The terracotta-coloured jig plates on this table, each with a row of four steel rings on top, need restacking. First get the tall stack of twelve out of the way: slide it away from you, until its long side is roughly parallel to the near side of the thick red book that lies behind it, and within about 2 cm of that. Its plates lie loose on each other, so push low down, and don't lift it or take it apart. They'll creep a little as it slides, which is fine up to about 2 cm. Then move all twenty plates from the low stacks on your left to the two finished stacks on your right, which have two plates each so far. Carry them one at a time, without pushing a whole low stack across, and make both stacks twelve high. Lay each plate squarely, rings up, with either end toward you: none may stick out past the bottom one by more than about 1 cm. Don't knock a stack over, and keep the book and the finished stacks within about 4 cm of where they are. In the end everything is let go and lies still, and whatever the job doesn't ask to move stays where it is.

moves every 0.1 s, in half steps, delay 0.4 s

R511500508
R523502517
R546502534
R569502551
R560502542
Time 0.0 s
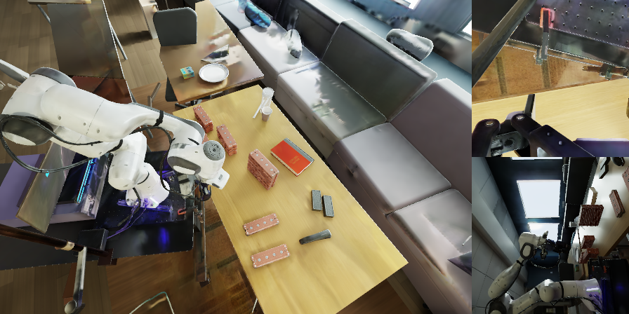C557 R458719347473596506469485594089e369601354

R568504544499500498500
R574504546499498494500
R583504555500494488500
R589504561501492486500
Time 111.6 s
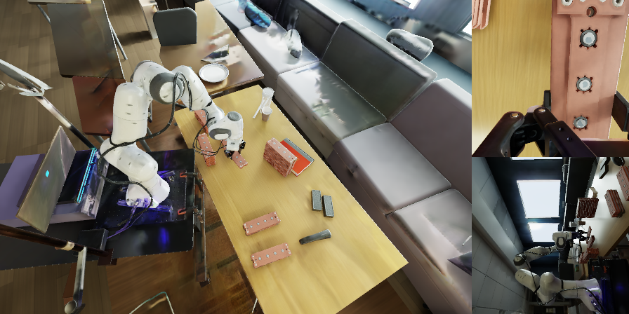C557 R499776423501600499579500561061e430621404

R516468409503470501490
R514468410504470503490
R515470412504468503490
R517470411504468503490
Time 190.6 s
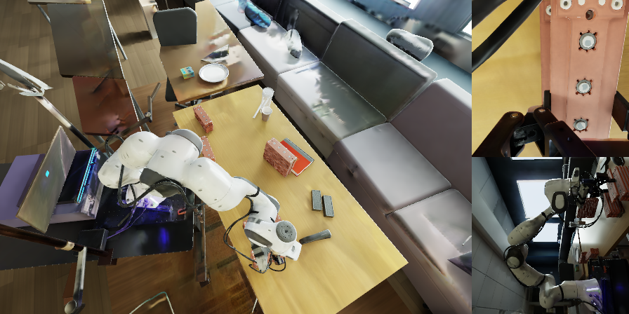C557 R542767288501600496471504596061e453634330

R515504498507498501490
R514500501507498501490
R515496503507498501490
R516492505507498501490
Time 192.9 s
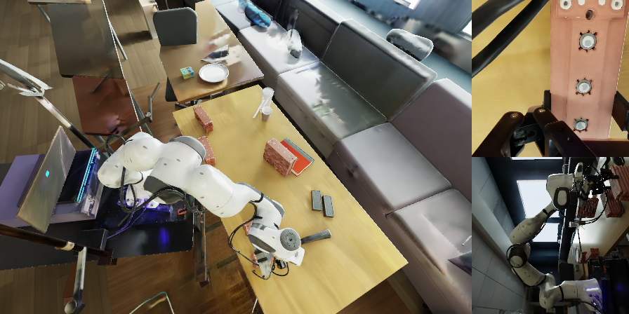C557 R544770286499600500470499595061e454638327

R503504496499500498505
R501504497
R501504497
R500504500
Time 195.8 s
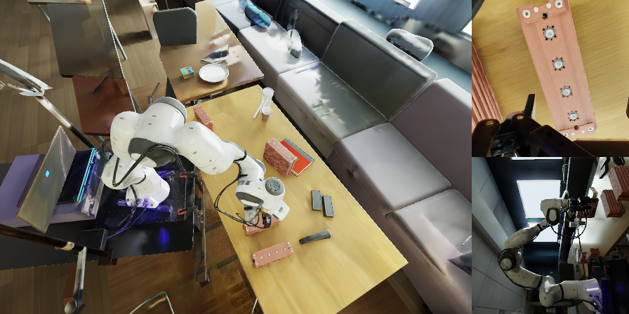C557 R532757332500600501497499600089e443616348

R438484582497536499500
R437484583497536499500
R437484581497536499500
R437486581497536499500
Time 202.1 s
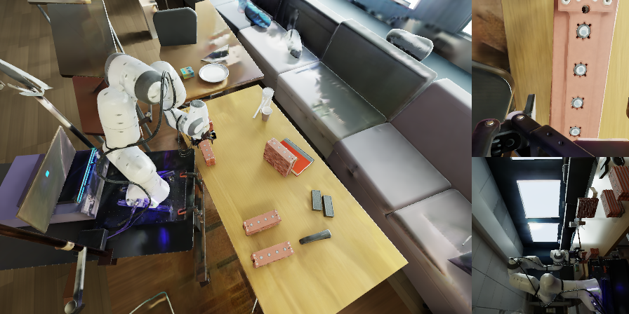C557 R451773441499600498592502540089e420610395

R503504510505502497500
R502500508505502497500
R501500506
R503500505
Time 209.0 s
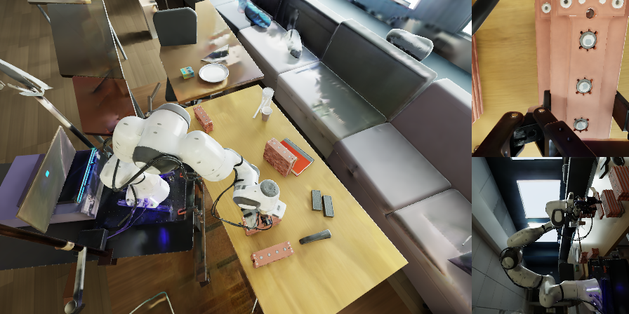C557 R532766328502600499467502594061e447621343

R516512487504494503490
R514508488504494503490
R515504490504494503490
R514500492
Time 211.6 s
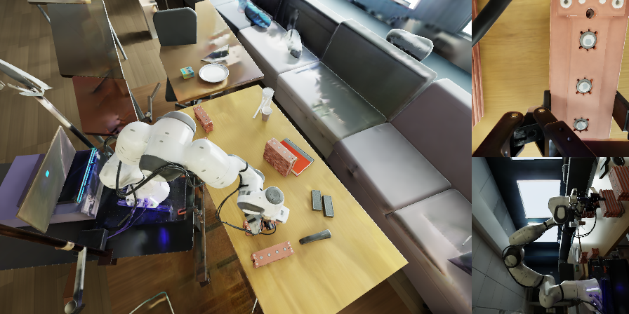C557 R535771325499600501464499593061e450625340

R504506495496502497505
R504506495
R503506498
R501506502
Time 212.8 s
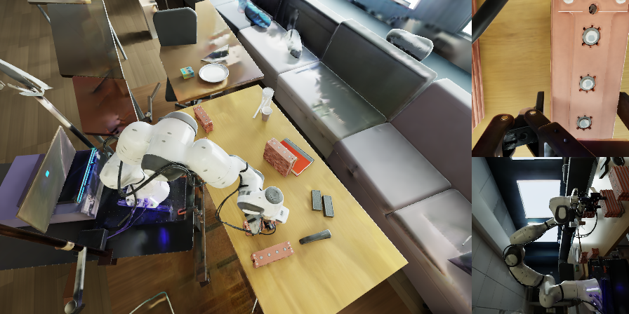C557 R535772325500600500465500594073e451626340

R464424563501504502500
R448426579502510503500
R435438589502518503500
R428450593503522505500
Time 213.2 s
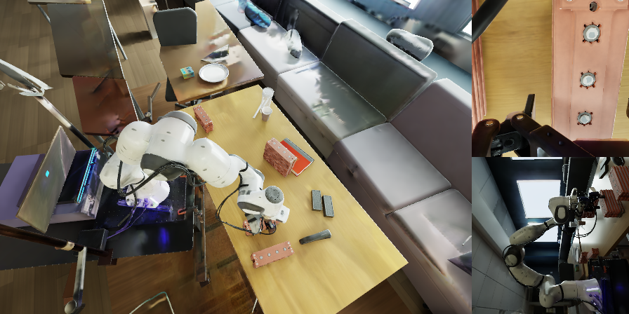C557 R536769326502600499465501594089e449624342

R427458591503524505500
R427466591502528503500
R429470590501530502500
R432472588503532501500
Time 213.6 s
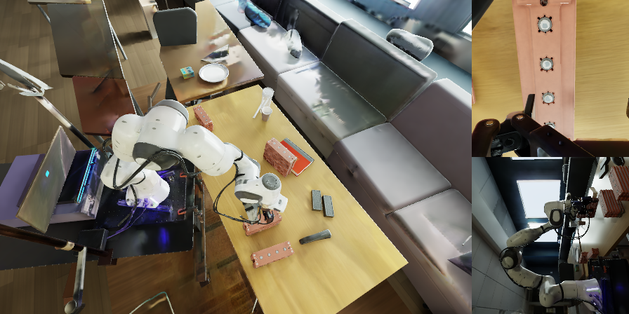C557 R533762336502600499470502595089e445619346

R432476584502534499500
R433478581502536499500
R434480578502538499500
R432484579502538499500
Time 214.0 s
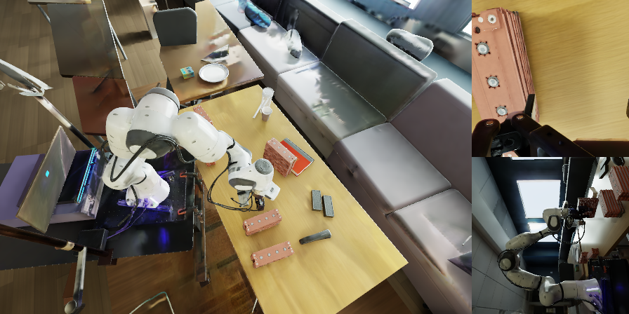C557 R524759351500600499485501599089e439613353

R432486579502540499500
R435486573502538499500
R434488571503540501500
R434488571503540501500
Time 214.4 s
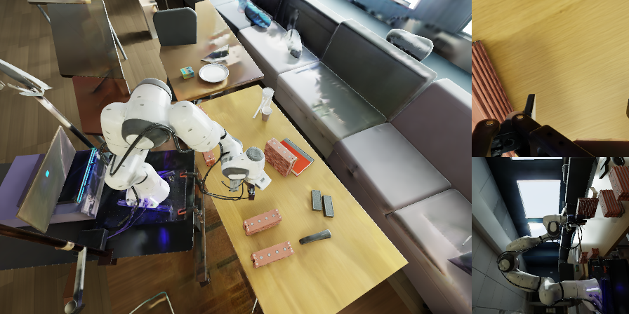C557 R516758364500600499503501600089e435610358

R439488564500538500500
R437490565500538500500
R437492567500540500500
R440492561500536500500
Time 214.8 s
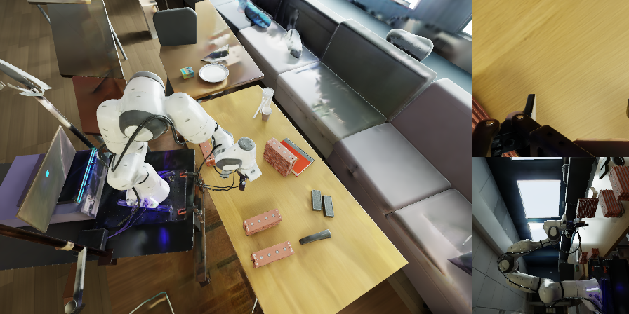C557 R508759376500600499523501597089e432608363

R438494562500538500500
R438496562500538500500
R440496556500536500500
R439496559500536500500
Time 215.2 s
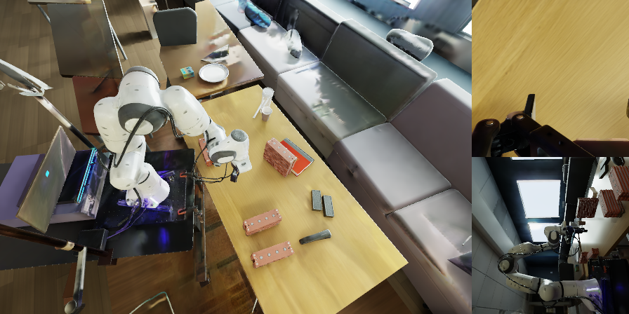C557 R500760387500600499542501591089e429606367

R437498560499538498500
R439498559499536498500
R436500561499536498500
R436500561500534500500
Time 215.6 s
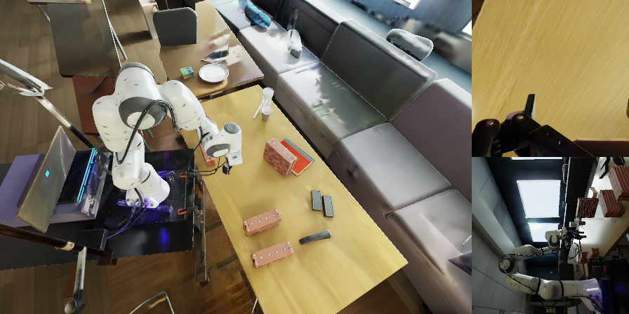C557 R493761398499600499558501581089e427606371

R435500559500534500500
R435502559500534500500
R432504563499532498500
R432508563499532498500
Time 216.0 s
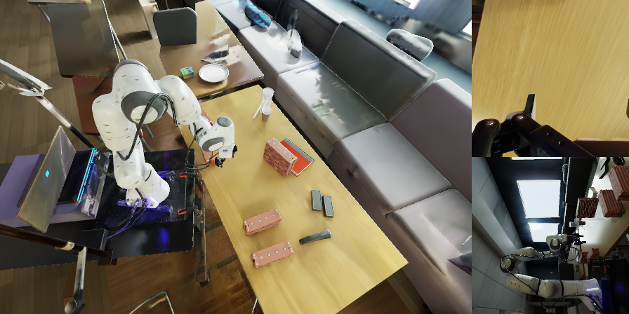C557 R484763409499600500573501569089e425606375

R432510563500528500500
R433514560498526501500
R436518558498524501500
R436520558498522501500
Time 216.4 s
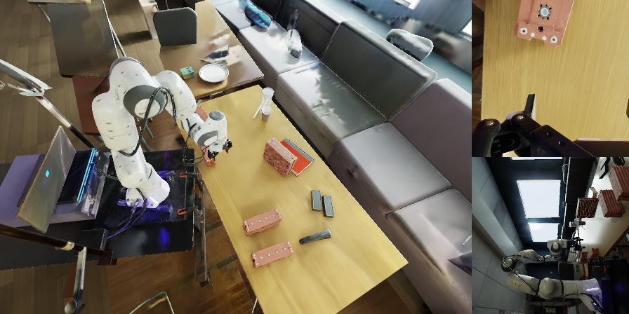C557 R474764420500600500584500555089e423606380

R441522554498516501500
R455518539498512501500
R466516533500506500500
R476514527
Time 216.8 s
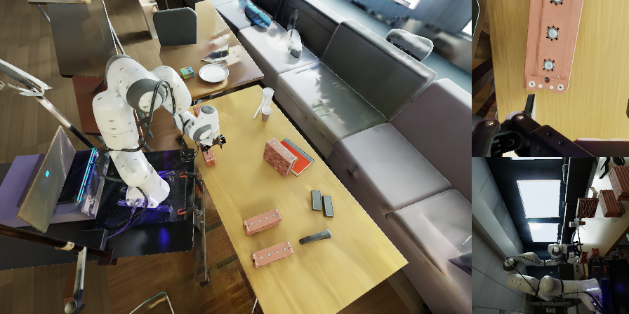C557 R464766430500600500590500543089e421606385

R480512525
R480512522
R484510520
R486510517
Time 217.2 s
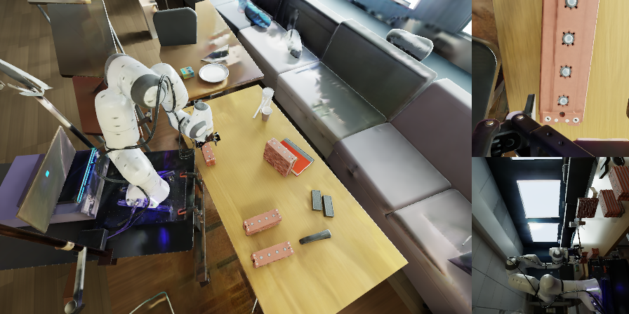C557 R456768437500600500592500539089e420607389

R490510515
R492510514
R492510514
R493510513
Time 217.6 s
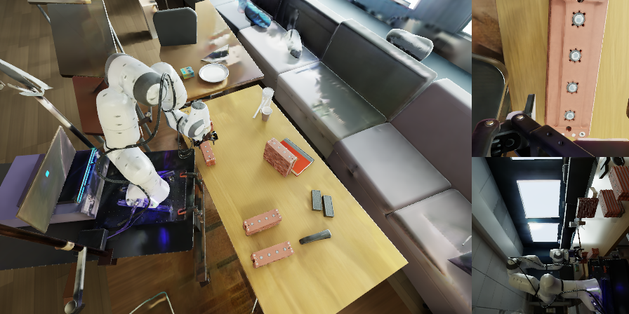C557 R453770440500600501592500538089e419608392

R496508509
R500506504
R502504503
R504502503
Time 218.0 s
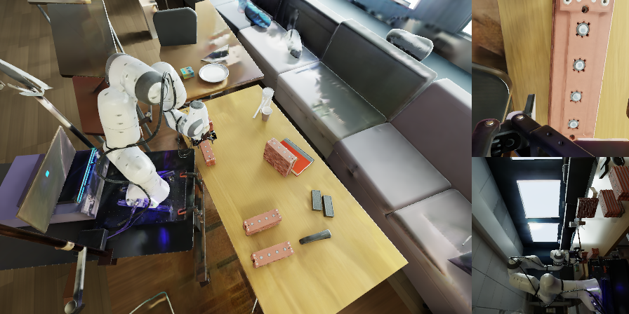C557 R451771441500600501592500538089e419609393

R504500503
hold
hold
hold
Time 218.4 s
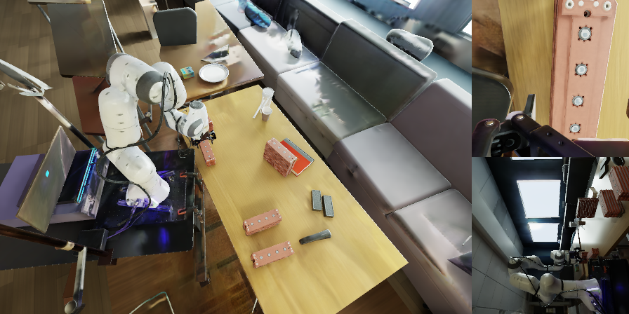C557 R451771442500600501592500538089e419609394

hold
hold
hold
hold
R501518497498504501500
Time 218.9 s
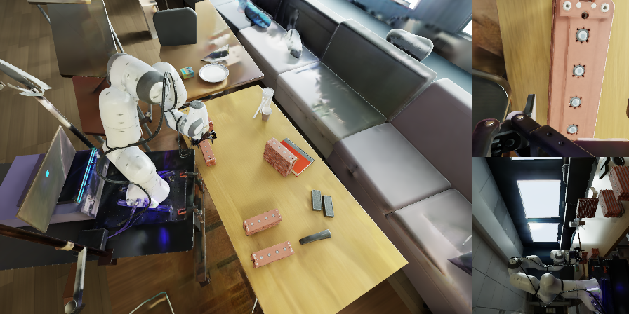C557 R451772442500600501592500539089e420610394

R503538498498506501500
R504558500498506501500
R505572504
R503564510
R503550510
R503530510
R503514510
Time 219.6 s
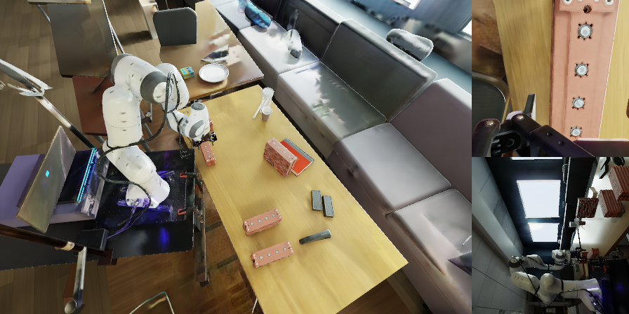C557 R452777441499600499593501536089e422613398

R503502510
R502498508
R499498507
R498498505
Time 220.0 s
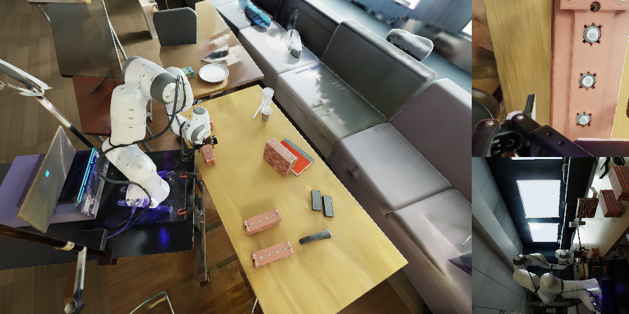C557 R452783441498600498593502536089e426617403

R498500501502502499460
R497500499500502500460
R498500497500502500460
R498500497500500500460
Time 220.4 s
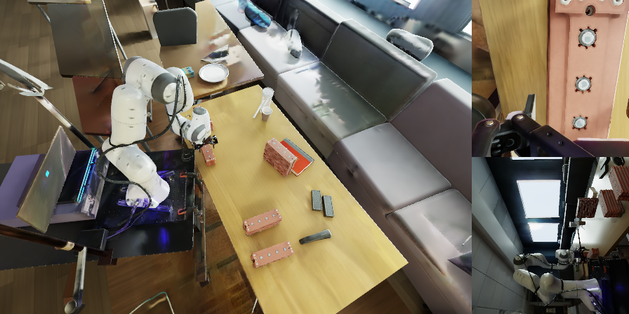C557 R452783442499600499593501536089e426618403

R498500497500500500460
R499500498500500500460
R499500498500500500460
R499500498500500500460
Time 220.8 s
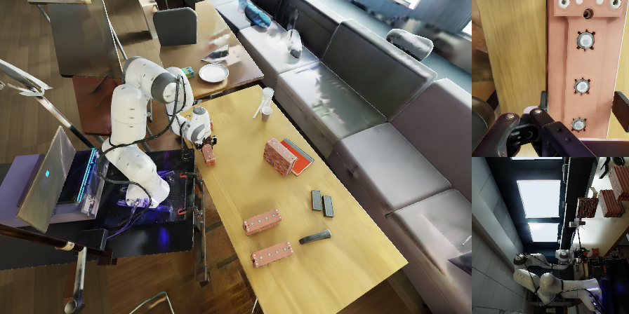C557 R452783442499600499593501536061e426618404

hold
hold
hold
hold
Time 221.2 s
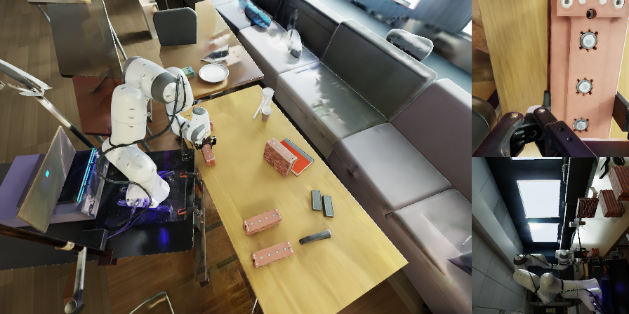C557 R452783442500600500593500536061e425617403

R501484497
R501468497
R516450480
R530434463
R547430440498496501490
R557432425498492501490
R558438420498488501490
R555446417499484503490
R553452418499480503490
R550456422499478503490
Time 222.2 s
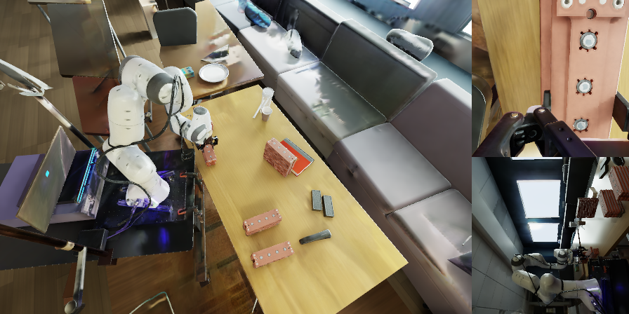C557 R458778437500600500594500535061e425614397

R550458422499476503490
R549460423498474501490
R550460424498472501490
R549462423497470502490
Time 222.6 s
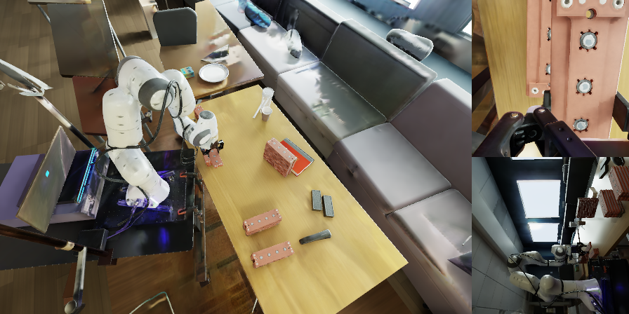C557 R467773424501600500591499541061e426610388

R550464422497468502490
R550464422499468503490
R551466419499466503490
R553466418499466503490
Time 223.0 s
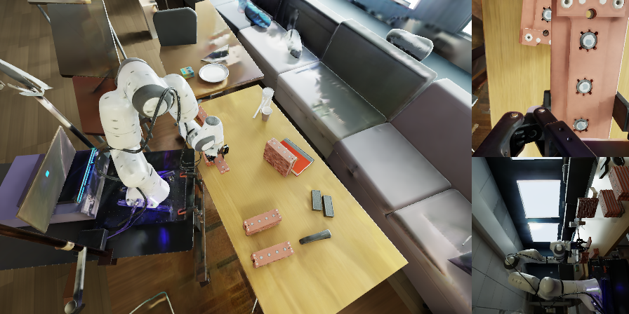C557 R475770412501600500586499551061e427608381

R554466420498466501490
R556466423498466501490
R557468425499464503490
R558470424497464504490
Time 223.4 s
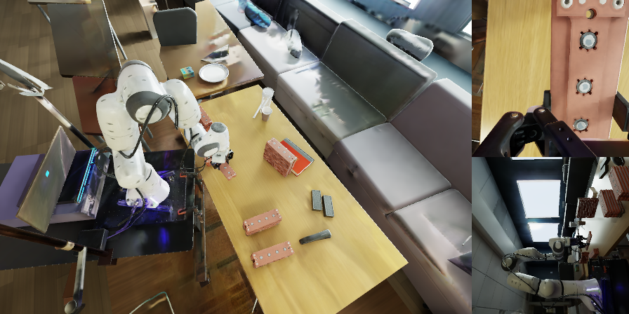C557 R482768400501600500578499563061e428607374

R558470424499464503490
R560472423499464503490
R557472422499464503490
R557474422499464503490
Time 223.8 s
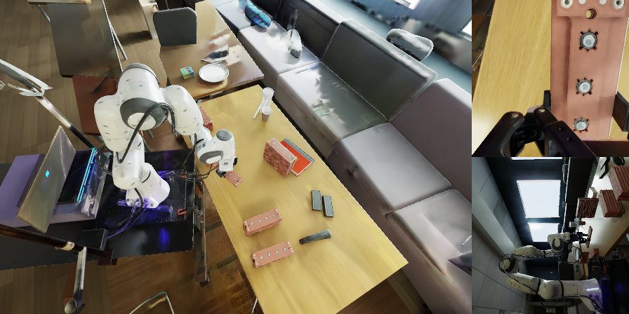C557 R490766387501600500567500574061e429606369

R557476422500464504490
R558480424500462504490
R558482424500462504490
R560486423500462504490
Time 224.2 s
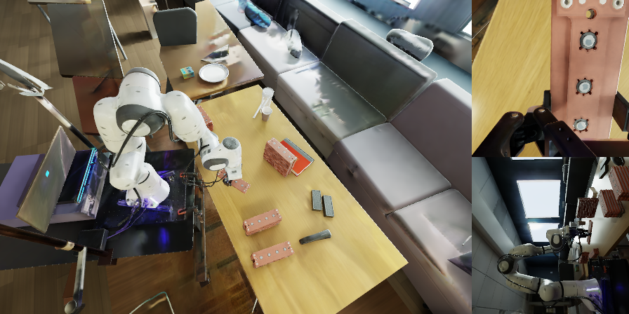C557 R498763375502600499554500584061e430606364

R560488423502464503490
R559490421503464505490
R561490420503464505490
R561490420503464505490
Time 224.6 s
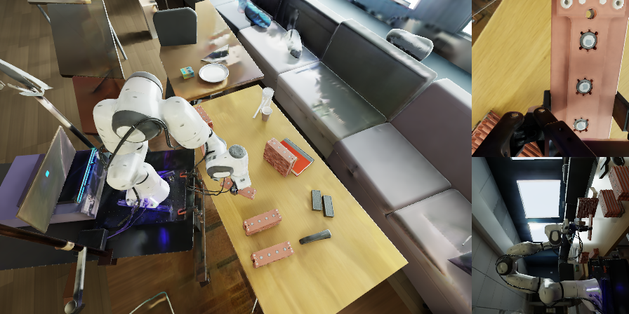C557 R505761362502600498538501592061e431607359

R561490420502464503490
R561490420502466503490
R559490421502466503490
R561492420503466505490
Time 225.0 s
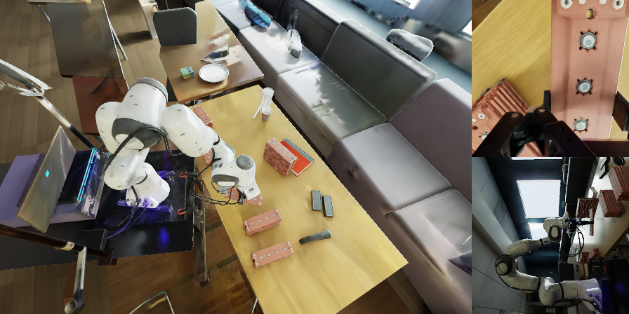C557 R512760349502600498523501597061e433609354

R560492419503466505490
R562492418504468503490
R561494416504470503490
R560494414504470503490
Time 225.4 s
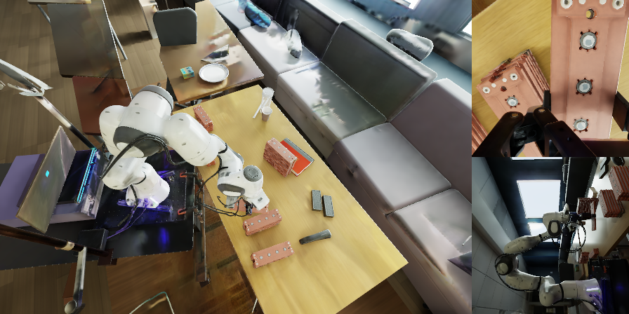C557 R518760336502600498507502600061e436611349

R560494414505470504490
R560496414505472504490
R560498414504474503490
R560498414504474503490
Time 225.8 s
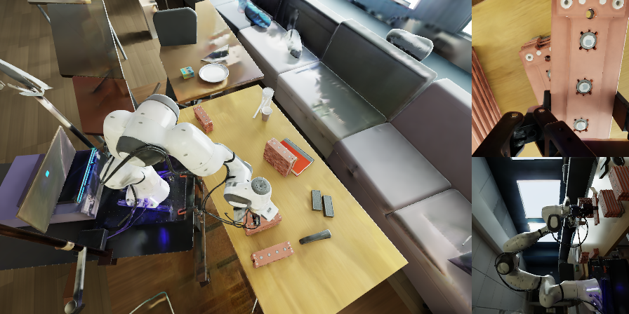C557 R524759325502600498495502600061e439614344

R559500412504476503490
R558502411504478503490
R556502412504480503490
R546502435504484503490
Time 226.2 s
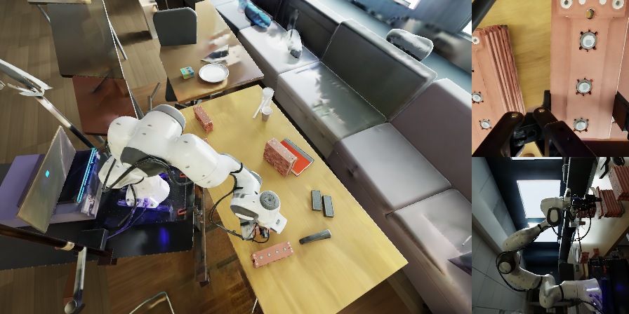C557 R531760310501600498481502598061e443619338

R541504443504488503490
R538504449504492503490
R535502451504494503490
R530500458504494503490
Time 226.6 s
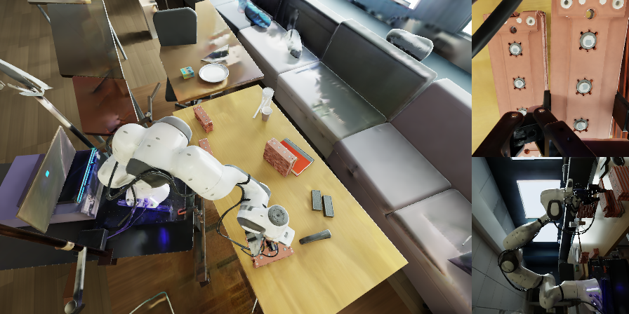C557 R537761298501600498473502596061e446625333

R524500461503494501490
R523500467503494501490
R520500470503496501490
R518500471
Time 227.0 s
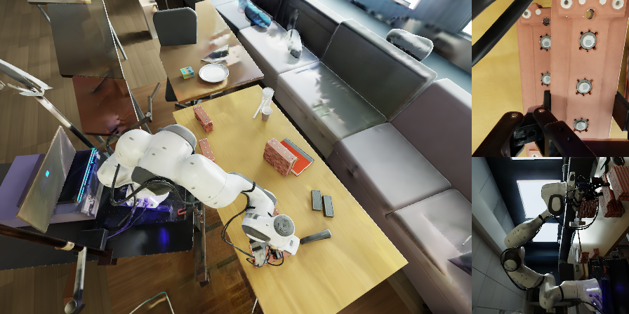C557 R540762292501600498472502596061e449629330

R516498475504496503490
R513500479504496503490
R512502480504496503490
R511504483
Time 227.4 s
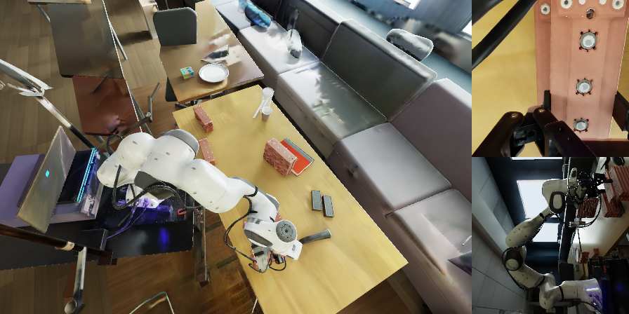C557 R542764289501600498471502596061e450632328

R509500483
R510496485
R509492488
R508490489
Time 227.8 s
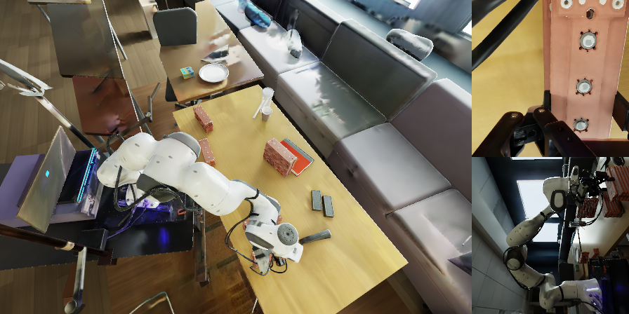C557 R543766287501600498471502596061e451634327

R508488489
R506488490
R507490492
R506494494
